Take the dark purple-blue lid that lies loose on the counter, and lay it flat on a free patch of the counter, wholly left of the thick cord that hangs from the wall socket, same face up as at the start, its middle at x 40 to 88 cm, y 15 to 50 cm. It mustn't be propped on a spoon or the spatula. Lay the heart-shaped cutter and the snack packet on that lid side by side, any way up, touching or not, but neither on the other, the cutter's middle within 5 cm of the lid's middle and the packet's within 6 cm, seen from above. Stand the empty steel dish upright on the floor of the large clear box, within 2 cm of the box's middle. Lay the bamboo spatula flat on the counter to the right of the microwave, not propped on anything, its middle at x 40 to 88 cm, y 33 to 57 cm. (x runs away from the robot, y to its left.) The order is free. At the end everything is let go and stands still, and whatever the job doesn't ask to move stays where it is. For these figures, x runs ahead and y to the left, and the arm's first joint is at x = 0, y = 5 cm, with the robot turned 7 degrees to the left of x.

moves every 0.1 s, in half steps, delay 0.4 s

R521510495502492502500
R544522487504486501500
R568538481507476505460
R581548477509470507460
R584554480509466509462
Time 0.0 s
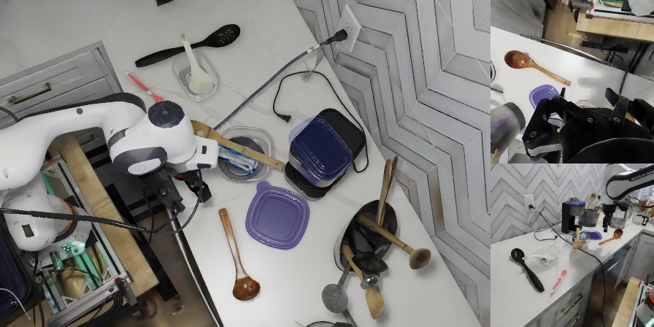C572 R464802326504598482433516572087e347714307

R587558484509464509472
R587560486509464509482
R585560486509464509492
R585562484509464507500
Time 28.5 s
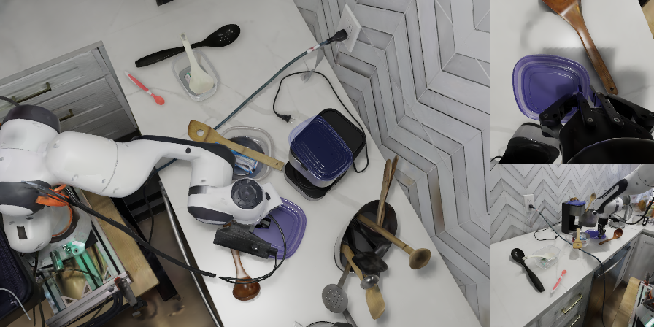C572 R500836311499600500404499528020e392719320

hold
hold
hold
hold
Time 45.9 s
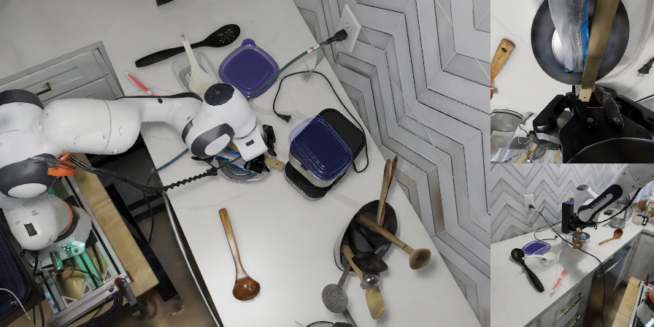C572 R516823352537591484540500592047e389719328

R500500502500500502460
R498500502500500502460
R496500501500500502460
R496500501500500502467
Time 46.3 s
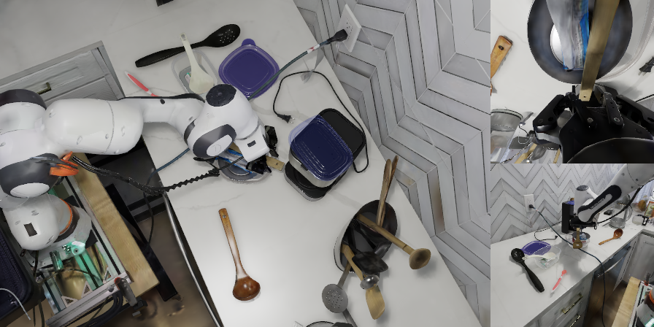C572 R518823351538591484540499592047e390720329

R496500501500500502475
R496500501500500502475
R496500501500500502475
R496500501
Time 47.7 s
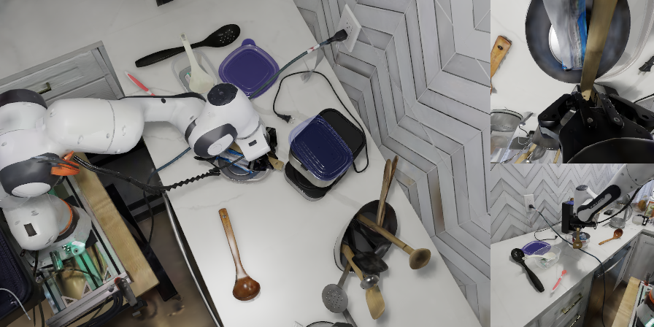C572 R518823352537591484541500591025e390720329

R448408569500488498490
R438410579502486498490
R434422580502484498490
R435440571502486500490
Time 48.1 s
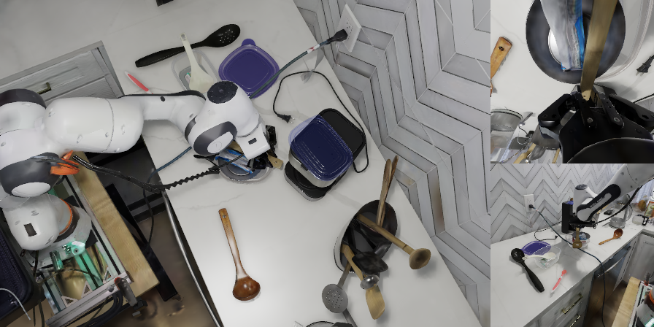C572 R517822353536592484540500592025e389719329

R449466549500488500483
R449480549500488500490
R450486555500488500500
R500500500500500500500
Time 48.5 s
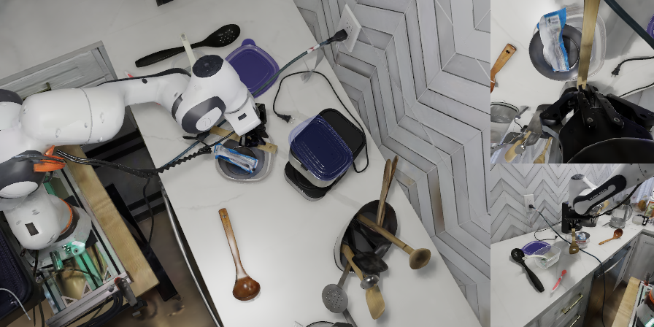C572 R510809366538591487534500594014e383717328

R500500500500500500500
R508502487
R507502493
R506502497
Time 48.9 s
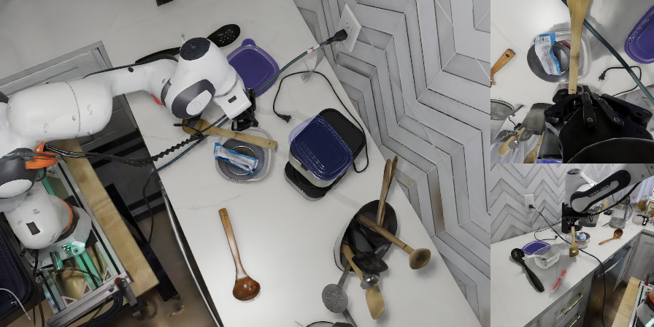C572 R505805375538592489528500596000e379716327

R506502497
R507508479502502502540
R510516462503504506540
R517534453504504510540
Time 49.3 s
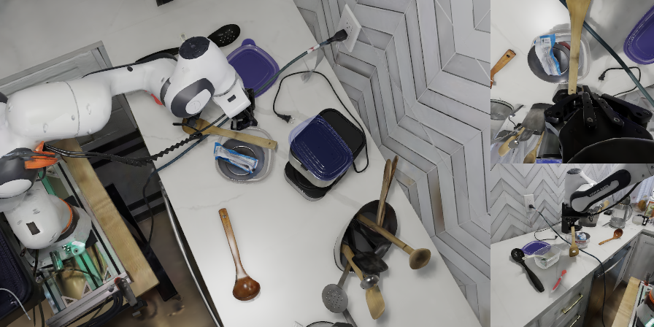C572 R505805374538592489529500596000e379716327

R521548452504506512534
R517544467504504510525
R519546481503504508515
R521540491503502506506
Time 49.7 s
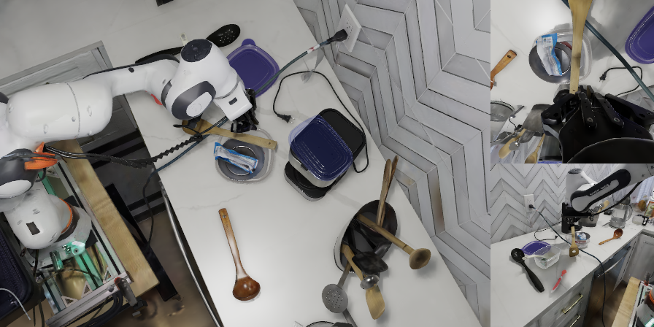C572 R505806372537592489530500596017e379716327

R524536496
R526530496
R526526496
R524522498
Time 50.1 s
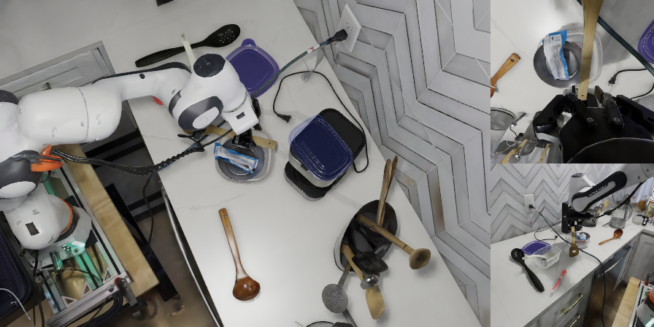C572 R506813367530595490532500595047e382717328

R524520498
R524520498
R524520496
R522516496
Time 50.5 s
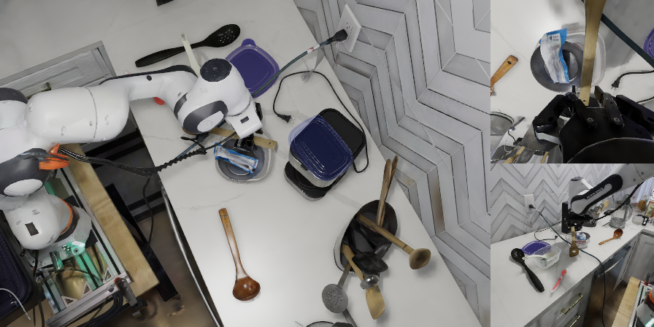C572 R507817366528595489532501595047e385718329

R520510497
R518506499
R516502499
R514502500
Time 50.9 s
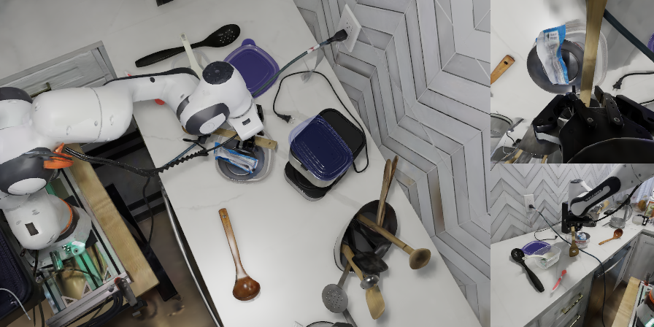C572 R508820366528595489532501595047e386718330

R508502501
R504500501
R500500502500500500460
R500498502500500500460
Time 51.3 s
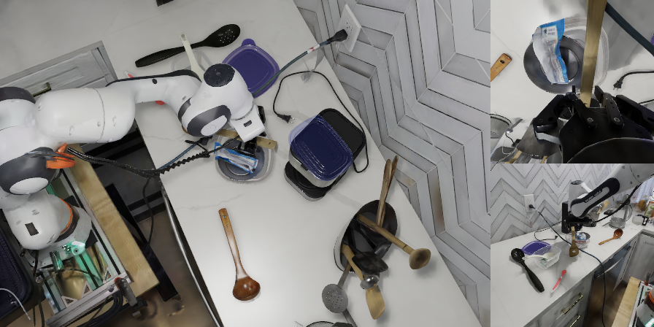C572 R510821366529595490532500595047e387719330

R498500502500500502460
R498500502500500502467
R498500500500502502474
R498500500500502500475
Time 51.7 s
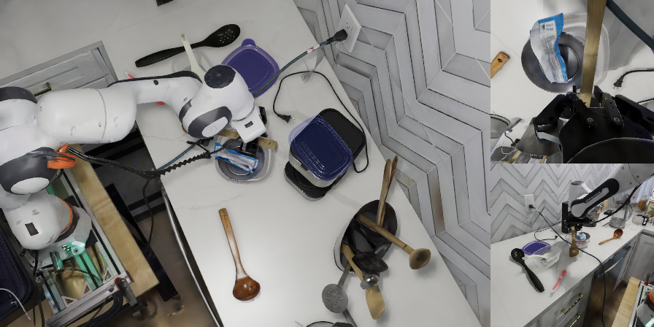C572 R511821365530595490532499595039e388719330

R498500498498502500475
hold
hold
hold
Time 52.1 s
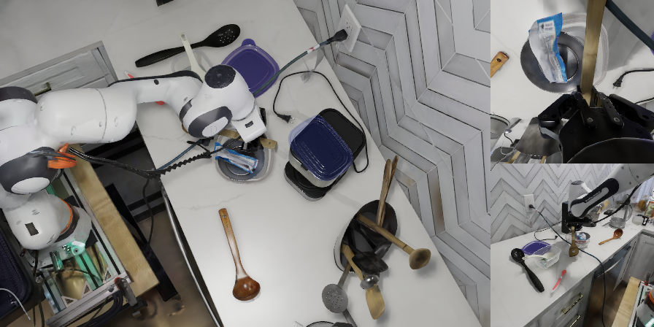C572 R511821366530595491532499595026e388719330

hold
hold
hold
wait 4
R500480500501500504490
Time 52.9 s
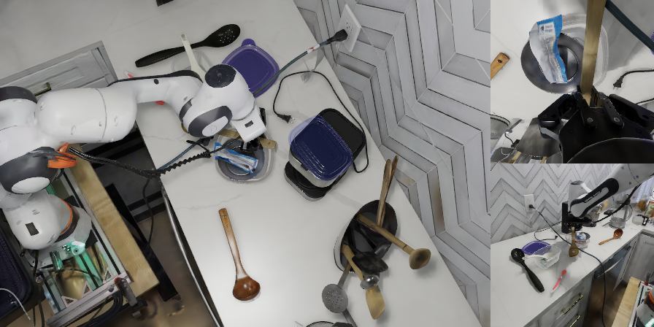C572 R510821366529595490533499594026e388719330

R500464500503498508490
R488434516506498513490
R475414530511496520490
R458416553512490522490
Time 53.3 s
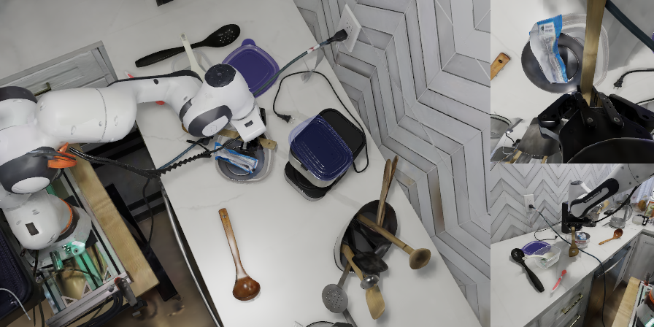C572 R510821366529595490533500594026e388719330

R447426573514486524490
R441440585512482524490
R452462568511484518490
R457476572508482513490
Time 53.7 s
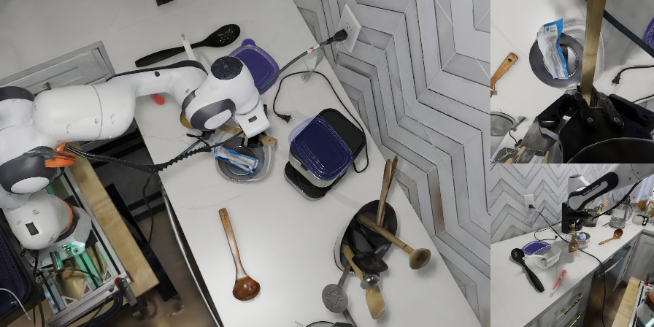C572 R510813366523597490535502594026e387719330

R458484576507482507490
R451488587507480505490
R458490576507482505490
R456492578507484505490
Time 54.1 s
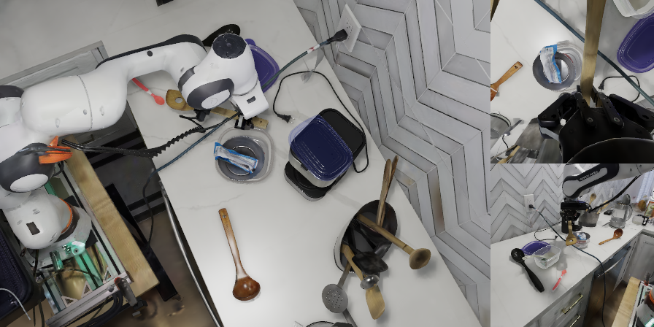C572 R503804376514599494530502595026e386718331

R456494580507484505490
R452496589507484503490
R460498575507486503490
R460500577505486503490
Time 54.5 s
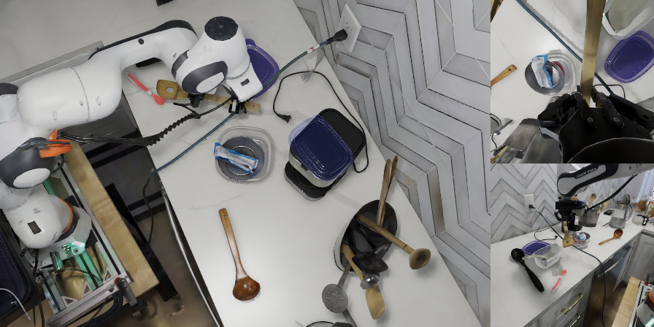C572 R498803387514599495523502597026e385718333

R460500581505488503490
R460502590505486503490
R468502578505488503490
R468504580505488503490
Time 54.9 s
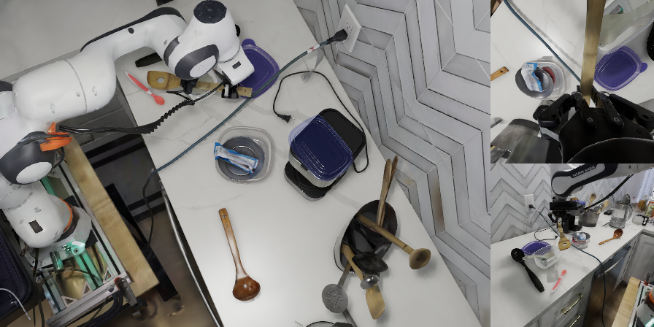C572 R492802398514599497515501599026e384718334

R469504582503488504490
R466504591503488504490
R470504578503490504490
R473506581503488504490
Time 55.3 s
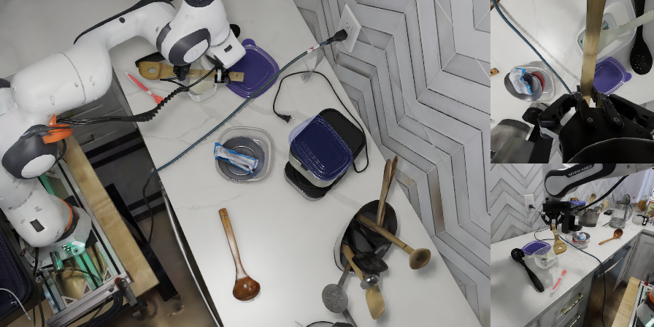C572 R486802409514599498509501600026e384719337

R473506583502488502490
R472506592502486502490
R476506577502488502490
R476508579500488502490
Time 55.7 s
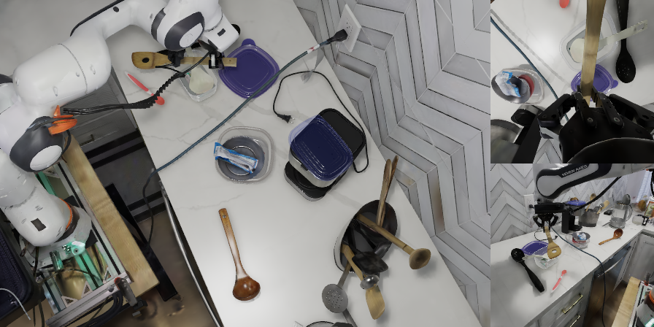C572 R481802420513599499503500600026e385720340

R479508580500488502490
R476510591500486502490
R480510578500488502490
R481514582500488502490
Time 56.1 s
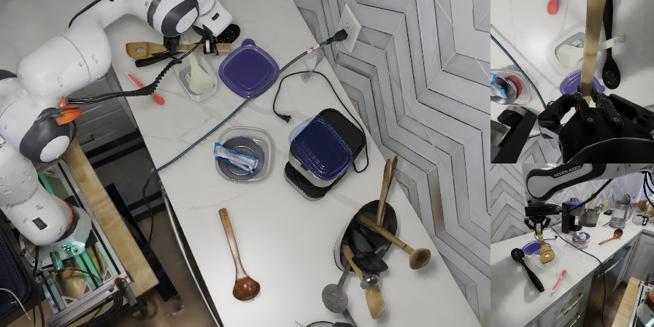C572 R477802432513599501497500600026e387723345

R481516584500488502490
R479518595502486502490
R482516580502488502490
R482524580502488502490
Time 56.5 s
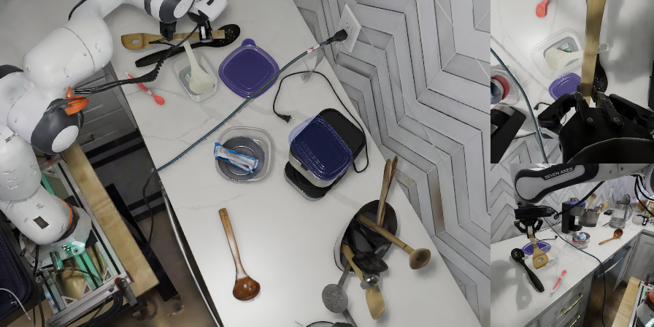C572 R472804443512599501491500600026e389726350

R483530582500486502490
R482536588500486502490
R484532576500488502490
R485546571502486502490
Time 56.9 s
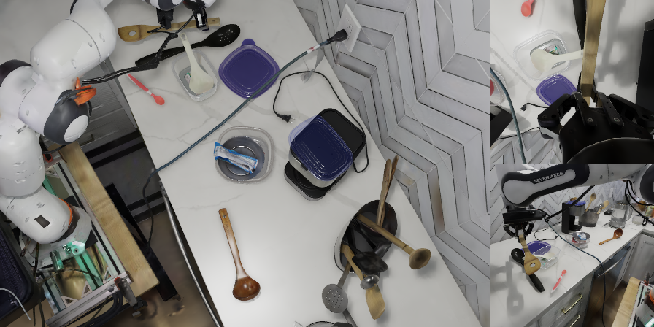C572 R469806454512599502484500599026e391730356

R488556565502486502490
R487568567502484502490
R491558558504486501490
R494568554504484501490
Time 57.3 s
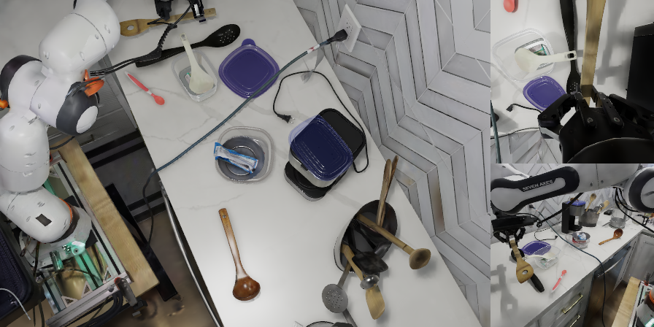C572 R465810465512599502479501598026e393736362

R497572545506484501490
R498572541506484501490
R499560533506486501490
R500552526506488501490
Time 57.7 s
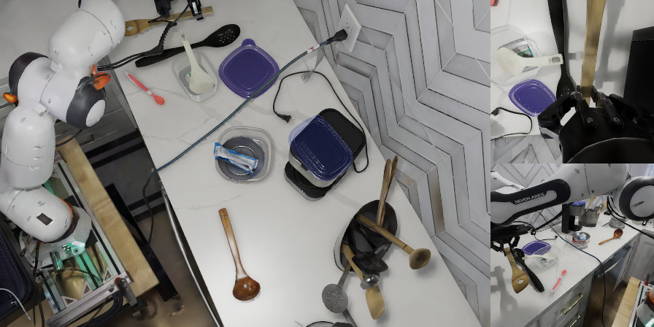C572 R463819472512599501475502597026e395741368

R502544522506490499490
R501538518506492499490
R500534514504492501490
R498528512504494501490
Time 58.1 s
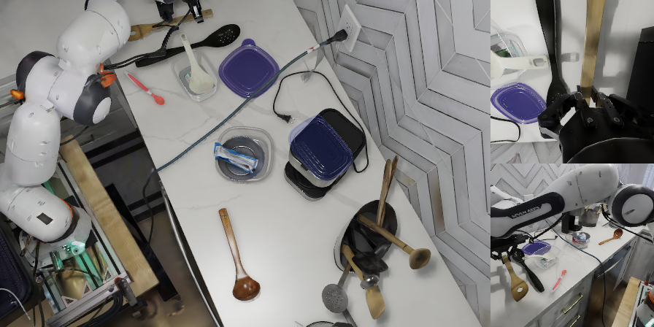C572 R462829476511599502471502596026e396746371

R500526510504494501490
R500522510506494501490
R500524510506494501490
R499524508506494501490
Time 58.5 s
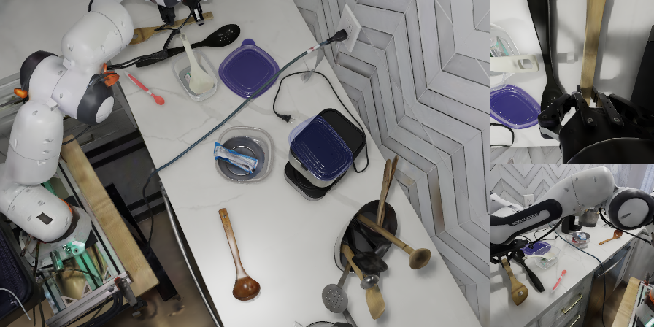C572 R462835477512599502470502595026e397748373

R499522506504494501490
R499516506504494499490
R499510504504494499490
R499506506506494499490
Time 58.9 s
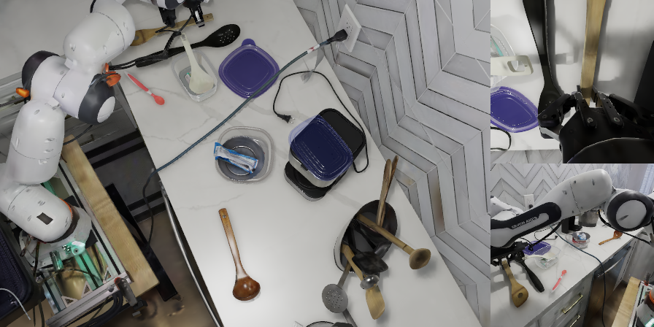C572 R462837478511599502469502595026e397749373

R499504506506496501490
R499504504504496501490
R498506500
R496506499
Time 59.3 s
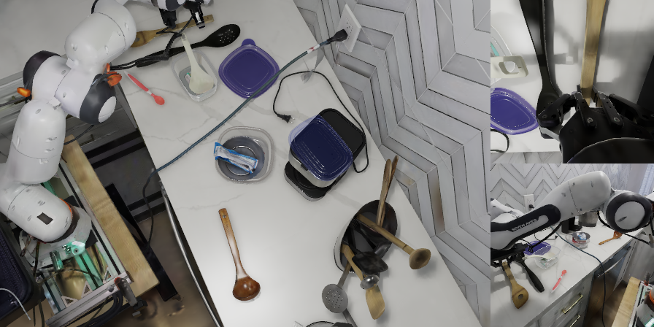C572 R462839478512599502469502595026e397750374

R498504498
R497502496
R495502497
R495502497
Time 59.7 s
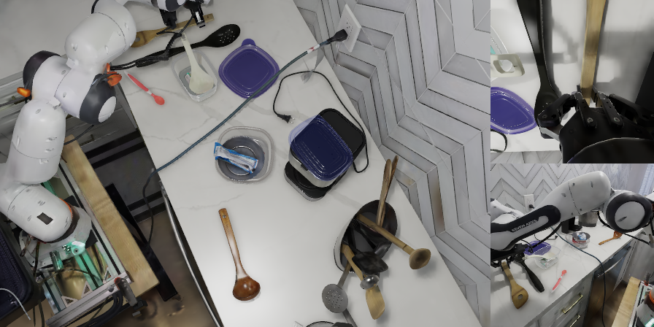C572 R462839479512599503468501595026e397750374

R495502497
R495502497
R495502497
R495502497
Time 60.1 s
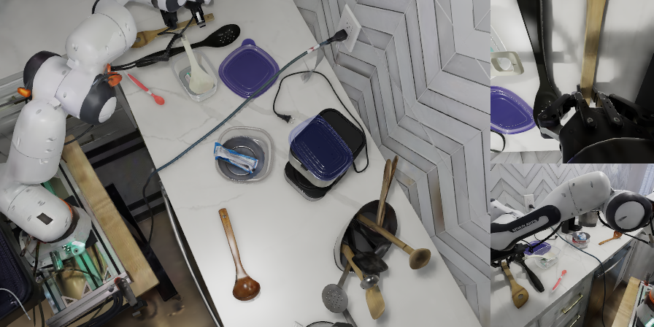C572 R462839479512599504467500594026e398750374

R495502497
R495502497
R495502497
R495502497
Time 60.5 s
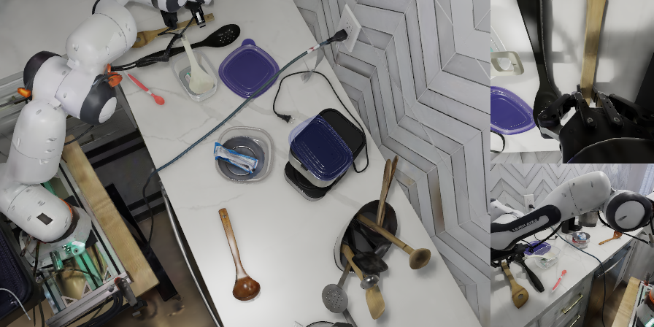C572 R462840479512599504467500594026e398750373

R497498496
R500494498
R500494498500500500517
R500494498500500500517
R500494498500500500517
R502494502500500500509
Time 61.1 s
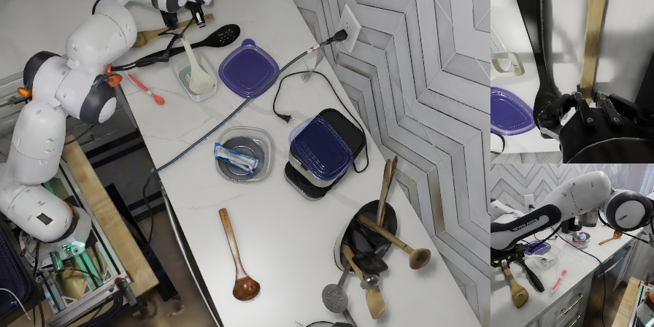C572 R462840479511599505467499594026e398749373

R503492504
R503492504
R503492504
R503492504
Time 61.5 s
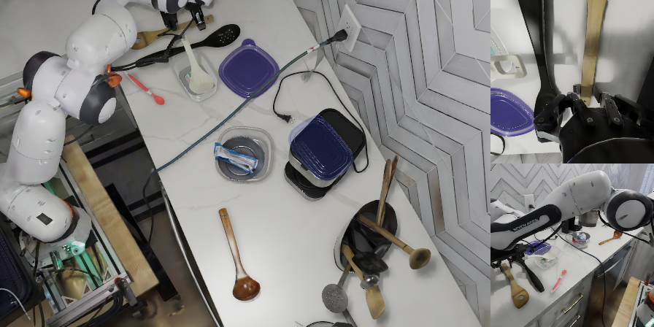C572 R462840478511599504467499594042e398749373

R503492504
R503494504
R503496504
R503498504
R502474502
R502450502
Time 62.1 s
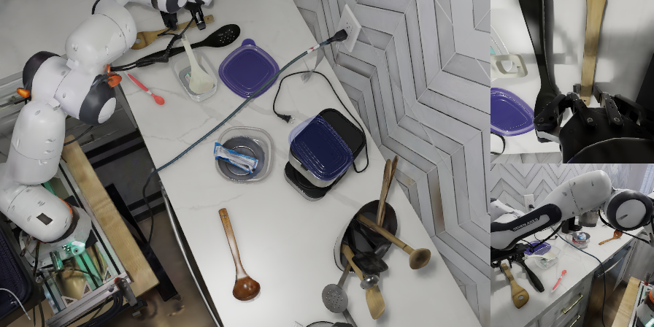C572 R462839478511599505467499594042e398749373

R505416483498506500519
R506392465498510502519
R512402439499514504516
R518422420499516504506
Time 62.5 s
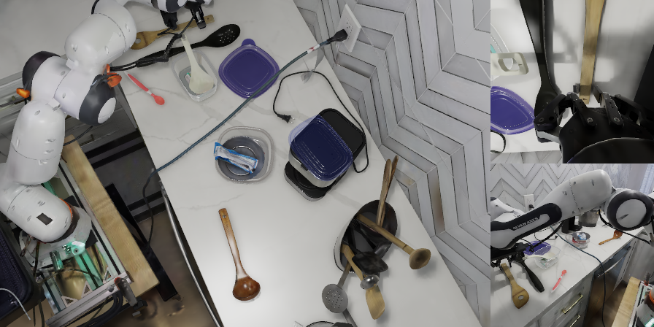C572 R462838479511599505467499594042e398748372

R521448405499516504500
R512478421498512502500
R509488416496512503500
R510490411496512503500
